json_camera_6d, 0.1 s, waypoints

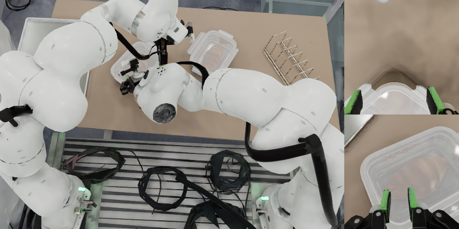R -149 -141 1173, -38 -40 83, 88 -44 19, 22. L -47 -230 1212, -8 39 92, 14 91 -38, 80. Camera 1114, 1 -37 -93
{"right": {"position": [-0.149, -0.141, 1.173], "rotation": [-0.292, -0.803, -0.520, 0.877, -0.441, 0.188], "gripper": 0.022}, "left": {"position": [-0.047, -0.230, 1.212], "rotation": [0.987, -0.100, 0.124, 0.141, 0.914, -0.381], "gripper": 0.080}}

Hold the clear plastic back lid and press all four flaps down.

{"right": {"position": [-0.148, -0.136, 1.180], "rotation": [-0.297, -0.807, -0.511, 0.878, -0.441, 0.187], "gripper": 0.022}, "left": {"position": [-0.042, -0.230, 1.223], "rotation": [0.988, -0.117, 0.099, 0.146, 0.918, -0.370], "gripper": 0.081}}
